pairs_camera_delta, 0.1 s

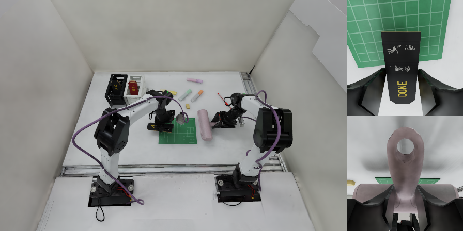R 232 52 905, -35 51 79, 6 85 -52, 29. L -63 62 891, 26 58 77, -9 81 -58, 49. Camera 852, 0 -52 -85

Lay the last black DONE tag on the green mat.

R: position x=+0 y=+0 z=+0 rotation rx=-0.1 ry=+0.1 rz=+0.1 grip=-29 | L: position x=+48 y=-14 z=+5 rotation rx=+3.0 ry=-0.8 rz=-4.2 grip=-11
